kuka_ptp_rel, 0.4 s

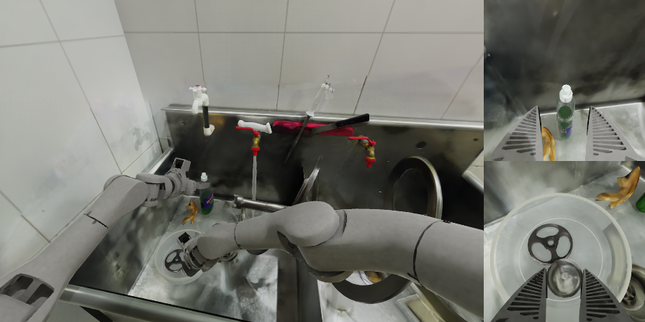R joints 7 17 -121 -43 104 -23 -24, 456 234 34, 34 31 -89, 72 -69 4, 64. L joints 34 38 19 -100 -43 49 7, 700 224 257, 76 -19 -62, -28 -96 -5, 89. Base. Camera 52 28 838, 81 0 -58, 0 -100 -1

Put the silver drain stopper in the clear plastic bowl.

R: PTP_REL {A1 0.00, A2 -0.14, A3 0.05, A4 -0.08, A5 -0.06, A6 0.00, A7 0.01}
R: GRIP(79.7)
L: GRIP(90.0)
